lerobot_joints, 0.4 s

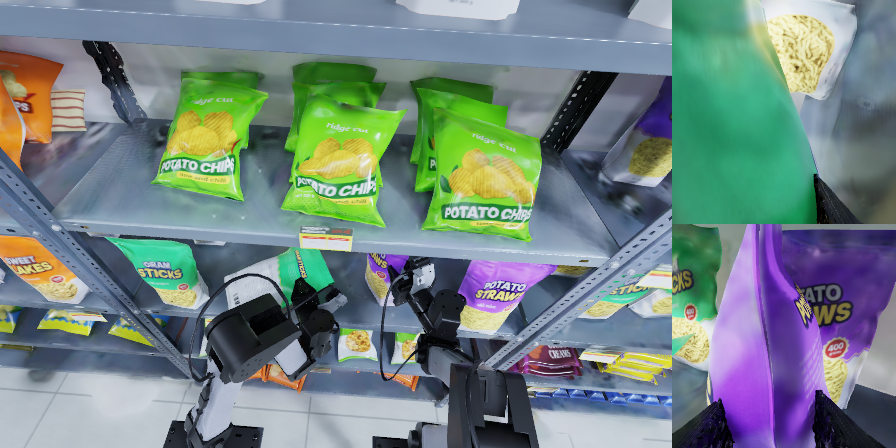R joints -3 82 22 59 -31 -1, 383 -167 196, 89 46 -3, 46 -89 2, 38. L joints -46 117 33 76 -68 77, 364 80 96, 93 37 -8, -3 -12 -99, 34. Camera -79 -20 865, 66 2 -75, 6 -100 3
{"right_j1.pos": -3.4, "right_j2.pos": 81.8, "right_j3.pos": 22.3, "right_j4.pos": 58.7, "right_j5.pos": -31.4, "right_j6.pos": -1.0, "right_grip.pos": 41, "left_j1.pos": -45.8, "left_j2.pos": 116.7, "left_j3.pos": 32.7, "left_j4.pos": 75.6, "left_j5.pos": -67.7, "left_j6.pos": 76.8, "left_grip.pos": 36}

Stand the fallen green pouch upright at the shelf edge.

{"right_j1.pos": -3.4, "right_j2.pos": 81.8, "right_j3.pos": 22.3, "right_j4.pos": 58.7, "right_j5.pos": -31.4, "right_j6.pos": -1.0, "right_grip.pos": 0, "left_j1.pos": -43.5, "left_j2.pos": 100.8, "left_j3.pos": 24.1, "left_j4.pos": 71.8, "left_j5.pos": -56.7, "left_j6.pos": 64.5, "left_grip.pos": 0}
